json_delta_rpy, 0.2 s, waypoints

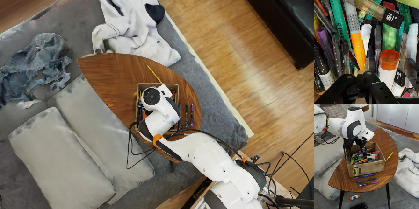R 560 -121 68, 9 -11 -99, 80 60 0, 37. Camera 298 149 1503, 17 -19 -97, -74 -67 0

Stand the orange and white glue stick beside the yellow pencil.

{"arm": {"position": {"x": 4.7, "y": -5.0, "z": -13.9}, "rotation": {"roll": 0.0, "pitch": 0.3, "yaw": -0.2}, "grip": 0.44}}
